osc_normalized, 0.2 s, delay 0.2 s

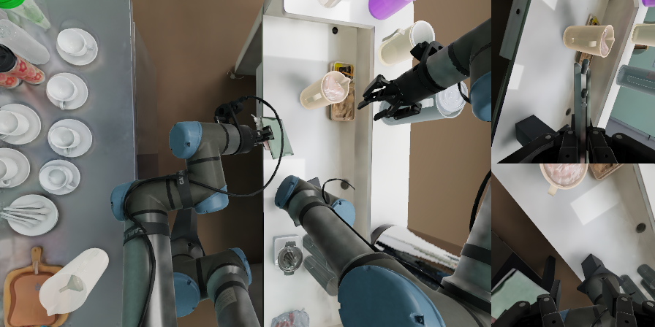R 297 -406 453, -25 16 -96, -78 -62 10, 55. L 318 -140 334, -20 -79 -59, 12 -61 78, 9. Camera 353 87 972, -13 -20 -97, -33 -92 23

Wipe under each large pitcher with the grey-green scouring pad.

[-0.042, -0.273, 0.029, -0.077, -0.051, -0.222, -0.25, -0.049, -0.343, 0.023, -0.067, -0.053, -0.067, 1.00]
